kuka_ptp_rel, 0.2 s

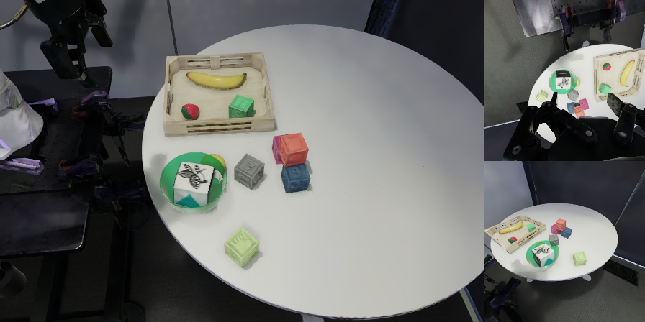R joints -10 -44 -19 -153 -6 118 -9, 321 -156 383, 15 7 -99, 19 98 10, 88. Camera 503 -663 783, 6 59 -80, 100 -10 1

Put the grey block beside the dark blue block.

PTP_REL {A1 -0.20, A2 5.22, A3 1.45, A4 0.55, A5 1.71, A6 3.66, A7 7.89}
